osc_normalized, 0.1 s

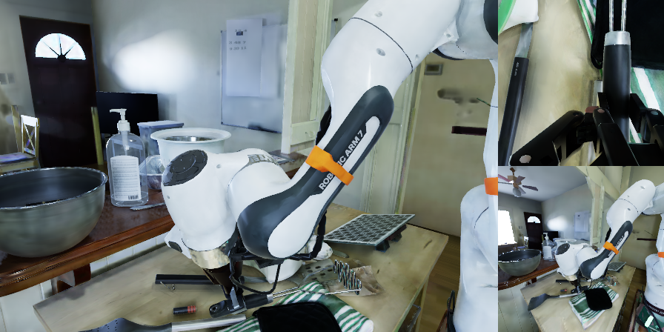R 379 223 86, 8 -41 -91, -81 50 -30, 28. Camera 7 617 518, 64 -72 -27, -74 -67 2

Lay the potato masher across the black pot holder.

[-0.068, 0.033, -0.015, 0.013, -0.002, 0.039, 1.00]
